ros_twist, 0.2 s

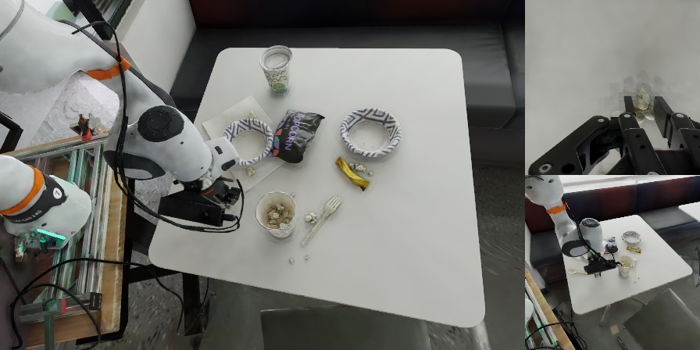R 407 -45 29, 1 0 -100, -92 39 -1, 24. Camera 587 -370 733, -8 47 -88, 97 -14 -17

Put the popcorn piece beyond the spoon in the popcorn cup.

twist: {linear: {x: 0.104, y: -0.053, z: 0.201}, angular: {x: 0.00, y: 0.00, z: 0.00}}
gripper: {position: 0.025}
